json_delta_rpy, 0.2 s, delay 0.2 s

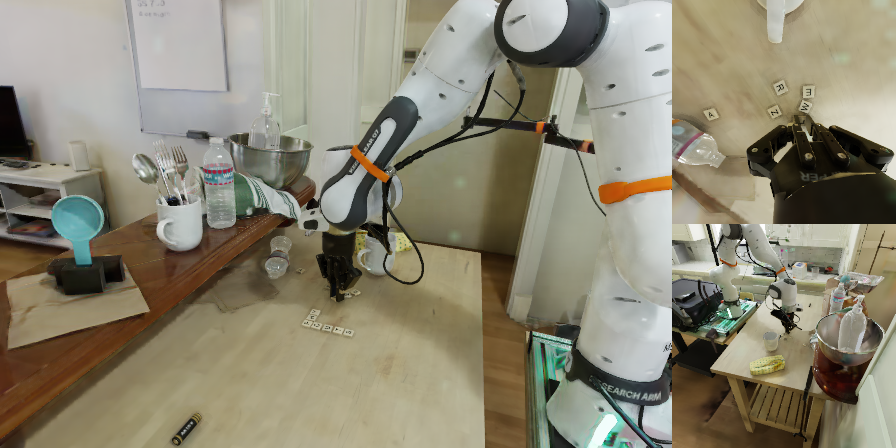R 515 -126 13, -1 -1 -100, -90 43 0, 17. Camera 209 639 517, 36 -86 -37, -92 -40 4

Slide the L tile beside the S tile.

{"arm": {"position": {"x": -4.1, "y": 4.2, "z": 8.4}, "rotation": {"roll": -0.1, "pitch": 0.0, "yaw": 0.7}, "grip": 0.11}}
